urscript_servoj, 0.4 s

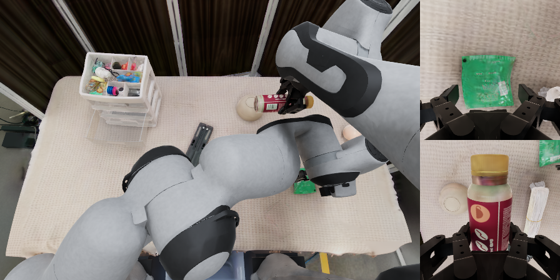R joints -6 -4 0 -130 15 123 29, 502 -256 250, -1 21 -98, -100 -3 0, 48. L joints -45 52 -26 -81 27 121 51, 310 -378 41, 0 10 -99, -9 99 10, 85. Camera 144 -36 845, 37 0 -93, -2 -100 -1
servoj([-0.0999, -0.0679, 0.0022, -2.2621, 0.2531, 2.1496, 0.5143]) # right
rq_move(112) # right
servoj([-0.7850, 0.9093, -0.4499, -1.4163, 0.4725, 2.1198, 0.8963]) # left
rq_move(1) # left

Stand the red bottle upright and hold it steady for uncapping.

rq_move(230) # right
servoj([-0.7853, 0.9180, -0.4483, -1.4106, 0.4692, 2.1373, 0.9040]) # left
rq_move(0) # left
